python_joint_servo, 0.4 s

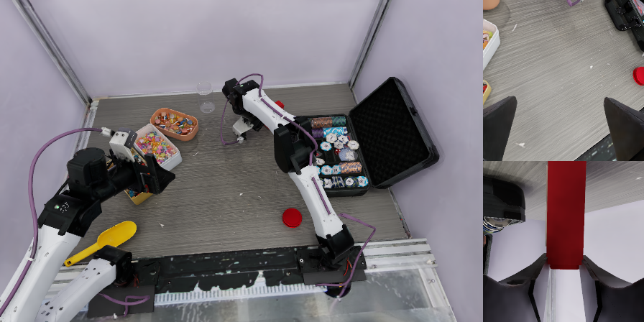R joints 27 146 135 -71 39 -103, 530 -187 103, 39 -50 -77, 80 60 1, 32. L joints -21 39 46 -33 15 -14, 209 168 241, 71 -56 -43, -45 -83 33, 91. Camera -194 -40 894, 54 -2 -84, -7 -100 -2
right.servo_j([0.467, 2.540, 2.361, -1.240, 0.684, -1.800])
right.gripper.move(0.032)
left.servo_j([-0.374, 0.673, 0.798, -0.583, 0.261, -0.249])
left.gripper.move(0.091)

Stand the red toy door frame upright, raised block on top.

right.servo_j([0.465, 2.536, 2.355, -1.251, 0.723, -1.809])
right.gripper.move(0.000)
